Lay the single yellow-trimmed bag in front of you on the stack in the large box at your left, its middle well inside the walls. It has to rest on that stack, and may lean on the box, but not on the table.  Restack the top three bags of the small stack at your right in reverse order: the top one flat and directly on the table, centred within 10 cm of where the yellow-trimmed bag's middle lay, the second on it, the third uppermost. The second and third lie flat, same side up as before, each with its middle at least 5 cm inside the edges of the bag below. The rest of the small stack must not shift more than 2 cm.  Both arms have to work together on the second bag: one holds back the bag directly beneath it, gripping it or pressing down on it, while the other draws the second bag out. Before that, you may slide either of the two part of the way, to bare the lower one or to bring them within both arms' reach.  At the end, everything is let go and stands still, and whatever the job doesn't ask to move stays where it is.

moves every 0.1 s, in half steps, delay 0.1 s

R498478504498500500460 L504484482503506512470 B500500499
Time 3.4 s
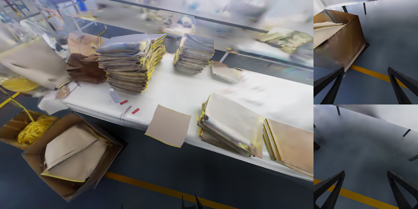C559 R587737186504553584599484506099e601714070 L447737173482554582598517510099e452714055

R494456503496500502460 L505468466508512527470
R489408515498500502460 L509450445511518539483
R486368527500500504460 L514450429510522547500
R481336534503498506460 L518440429512524547500
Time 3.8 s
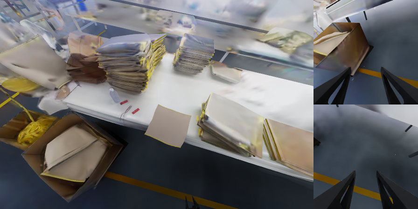C559 R585731185504562578599485507040e601713073 L446730167478545586593536505068e448712048

R483332533503500506467 L520436432512524545500
R487336529502500504487 L520434433514524545500
R488338527499500506500 L520438432512524545500
R488338527499500506500 L522442430510524545500
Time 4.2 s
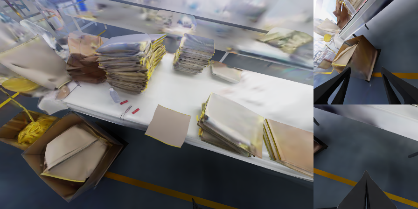C559 R582703190501567574599489508000e600709088 L449719155479529593576565497068e439707035

R488340525500500504500 L522438432512524545500
R486344525500500504500 L522438432512524545500
R480348524499498506500 L522440430510524545500
R511356515491498483500e738168626 L522442430510524545500
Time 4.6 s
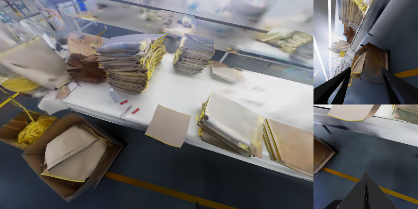C559 R575675195493569572600502508000e607692110 L451707142485515598549587494068e429698023

R511348515487502487500e647172602 L524440430510526545500
R499340514487502491500e572204573 L524442432510524543500
R504338518491504491500e528250543 L522442432510524543500
R514362523497506494500 L517454443507520535500
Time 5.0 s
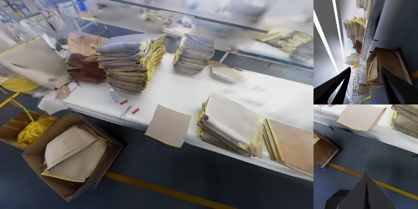C559 R572645197492575565599500512000e634641128 L455695129498504600516599497068e419686014

R506404521492506499500 L510458457508514529500
R503448514490504499500 L504472476505506514500
R503452514496504498500 L503488488
R495476506e492462499 L500494496
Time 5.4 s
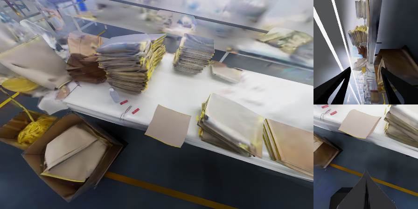C559 R574626200494578563600500509000e633617130 L457690123506500600501600500068e413677010

R496498504 L500496496
R498506502 L500496496
R498504502 L500496496
L500496498
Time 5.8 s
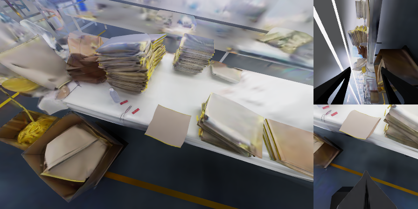C559 R573624200495578562600499509000e633613130 L457690123506500600501600500068e413677010

hold
hold
hold
hold
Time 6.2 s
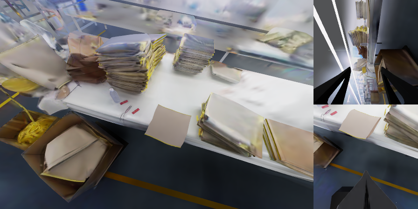C559 R573625200495579562600499509000e633613130 L457689122506500600501600500068e413676010

B505499497
B510498495
B515497493
B518496493
B520496492
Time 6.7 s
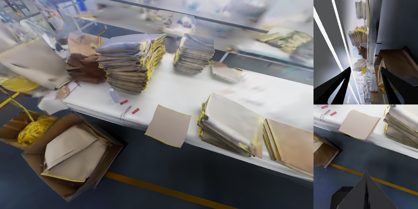C559 R574625202495579562600499509000e633612131 L458689124507500600501600500068e413676012

B520495492
B520495492
B520495492
B520495492
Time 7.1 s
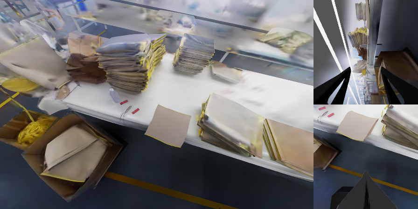C559 R577625206496579562600499507000e635612134 L460689130508500600501600500068e413676019

B520496492
B520496492
B520496492
B520495491
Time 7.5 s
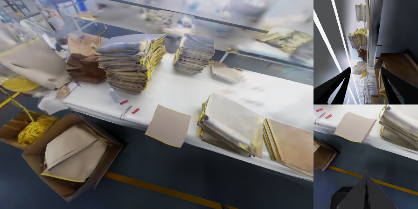C559 R581625210497579562600499505000e638612137 L462689137510500600501600500068e413676026

B520495491
B520495492
B520495492
B520496492
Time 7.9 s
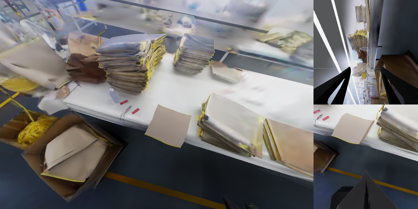C559 R584625214498579562600499504000e640612140 L464689143512500599501600500068e414676033

B520496492
B520496492
B520495492
B520495492
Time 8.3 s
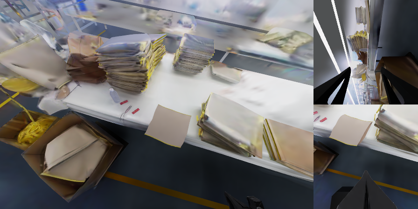C559 R588625218499579562600499502000e642612143 L467689149513500599501600500068e415676040

B520495492
B520495492
B520496492
B520496492
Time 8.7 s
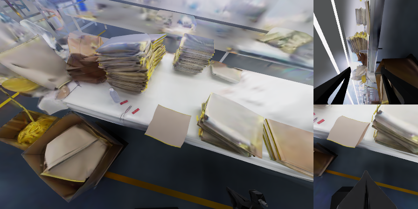C559 R592625222500579562600499500000e645612146 L469689154515500599501600500068e415676046

B520496492
B520495492
B520495492
B520495492
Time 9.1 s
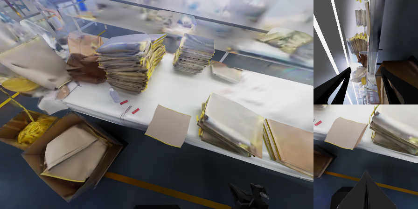C559 R595625226501579562600499499000e647612149 L472689160516500599501600500068e416676053

B520495492
B520496492
B520496492
B520496491
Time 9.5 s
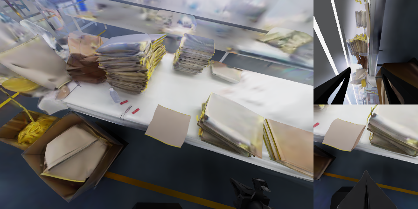C559 R599625230502579562600499497000e650612152 L475689166518500598501600500068e417676060

B520495491
B520495492
B520495492
B520495492
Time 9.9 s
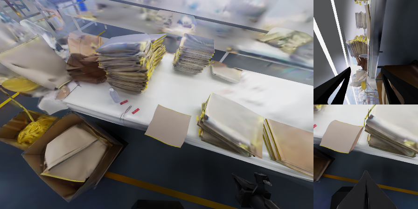C559 R603625233503579562600499495000e653612155 L478689172520500598501600500068e418676067

B520496492
B520496492
B520496492
B520496492
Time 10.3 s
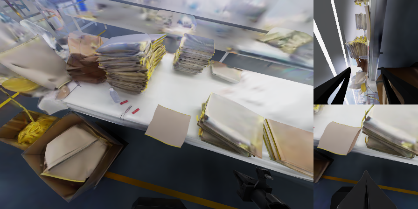C559 R607625237504579562600499494000e655612158 L480689178521500598501600500068e420676073

B520495492
B520495492
B520495492
B520496492
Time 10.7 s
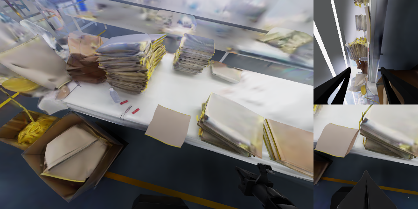C559 R611625241505579562600499492000e658612161 L483689183523500597501600500068e421676080

B520496492
B520496492
B520496492
B520495491
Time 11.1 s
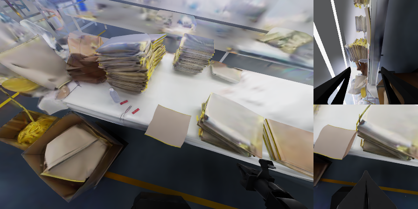C559 R615625244506579562600499491000e661612164 L487689189525500597501600500068e422676087

B520495492
B520495492
B520495492
B520496492
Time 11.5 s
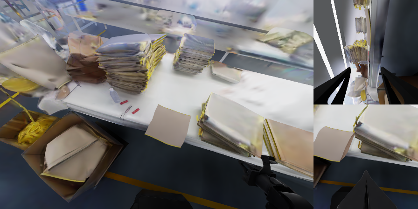C559 R619625247507579561599499489000e663612166 L490689195526500597501600500068e424676093

B520496492
B520496492
B520496492
B520496492
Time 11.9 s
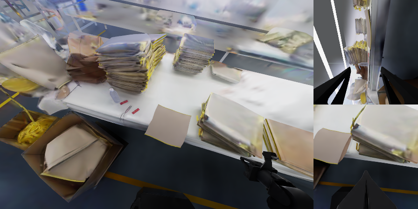C559 R623625251508579561599499487000e666612169 L493689200528500596501600500068e425676100

B520496492
B520495492
B520495492
B520495492
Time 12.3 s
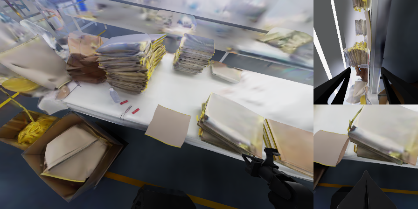C559 R627625254509579561599499486000e669612172 L496689205529500596501600500068e427676107

B520496491
B520496491
B520496492
B520496492
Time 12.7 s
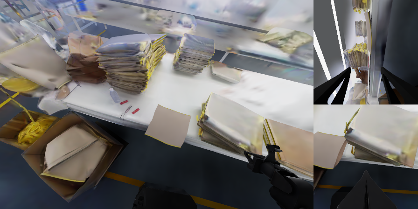C559 R632625257510579561599499484000e672612174 L500689211531500595501600500068e429676113

B520496492
B520495492
B520495492
B520495492
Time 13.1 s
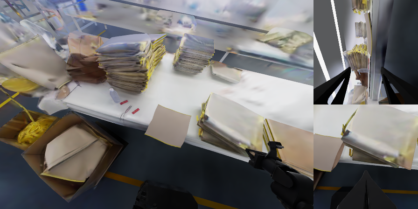C559 R636625261511579561598499482000e675612177 L503689216532500595500600500068e431676120

B520496492
B520496492
B520496492
B520496492
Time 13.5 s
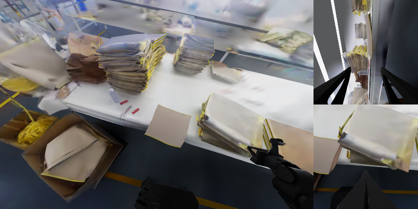C559 R640625264512579561598499481000e678612179 L507689222534500594500600500068e433676126

B521496492
B521496491
B521496491
B520495492
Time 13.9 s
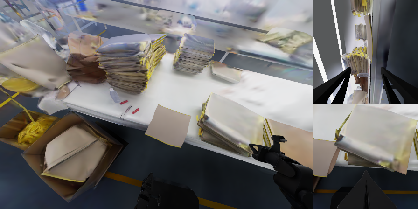C559 R645625267513579560598499479000e681612182 L511689227535500593500600500068e435676133

B520495492
B520495492
B520496492
B520496492
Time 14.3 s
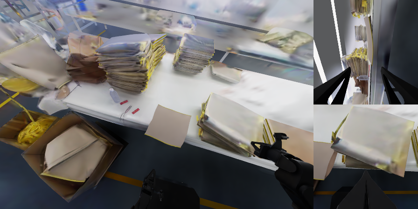C559 R649625270514579560597499478000e684612184 L515689232537500593500600500068e438676139

B520496492
B520496492
B520496492
B520496492
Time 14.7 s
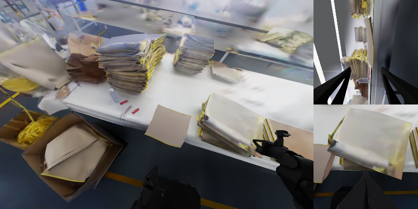C559 R654625273515579560597499476000e687612186 L519689237539500592500600500068e440676146

B520496492
B520496492
B520496492
B515497494
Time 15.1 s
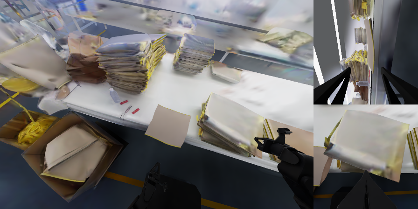C559 R658625275516579560597499474000e690612189 L523689242540500592500600500068e442676152

B511497496
B506498498
hold
hold
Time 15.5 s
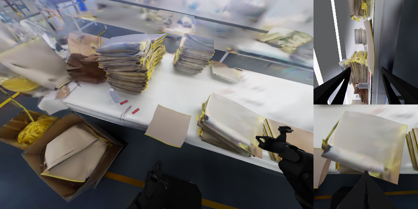C559 R661625277517579560596499474000e692612190 L525689245541500591500600500068e444676156

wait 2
L506508523
L513516548500496500500
L521524590504492499500
L529542610499490498500
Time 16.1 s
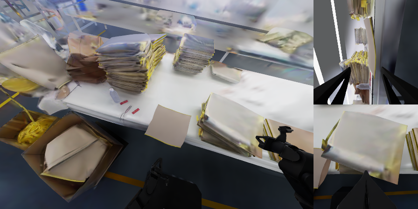C559 R661625277517579560596499474000e692612190 L526689251540499592500600501068e446680160

L528546615498490499500
L527540605499492498500
L527534588
L526530580
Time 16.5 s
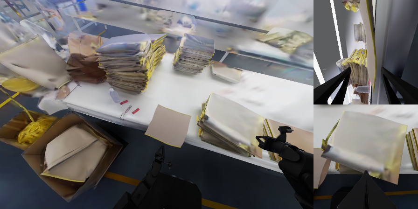C559 R661625277517579560596499474000e692612190 L531694272534497594501600502068e457693174

L526518570
L524514564
L516514535496500501460
L508516514496500501460
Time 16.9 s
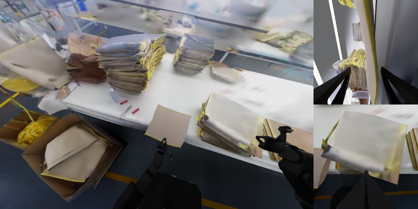C559 R661625277517579560596499474000e692612190 L535695284534498594501600502061e463697184

L506516500496500501460
L506512500498500501466
L506508500499500498479
L506508500499500498484
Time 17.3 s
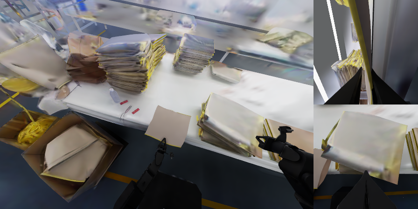C559 R661625277517579560596499474000e692612190 L536696285534499594500600501017e464697186

L504504501498500501484
L504502501498500501484
L501474496
L498450492
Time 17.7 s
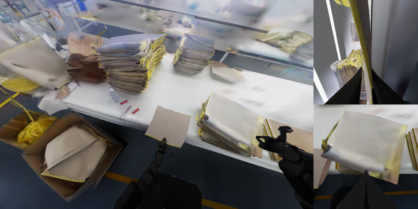C559 R661625277517579560596499474000e692612190 L536698285533501594500600499016e464697185

L485428475
L469420463508502498490
L457426458508500500490
L459456451
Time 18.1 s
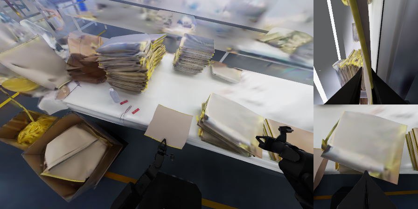C559 R661625277517579560596499474000e692612190 L534688281534500594501600499016e460694185

L477474469
L489480484
L495486495
L495486495
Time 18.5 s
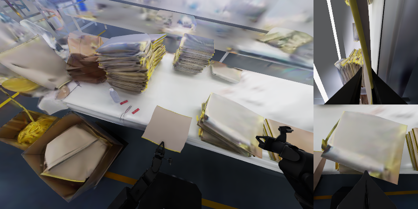C559 R661625277517579560596499474000e692612190 L530686276534501594500600499016e455690181

L495486497
L495486497
L495488497
L497494497
hold
